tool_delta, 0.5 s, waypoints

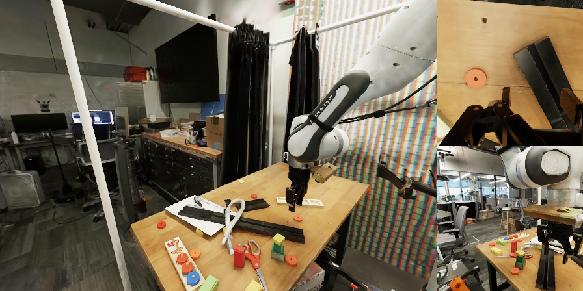R 284 397 602, -1 100 -2, -73 -3 -68, 57. Camera 511, -1 24 97, 100 3 0

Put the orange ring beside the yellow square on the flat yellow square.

R485436523503499499501
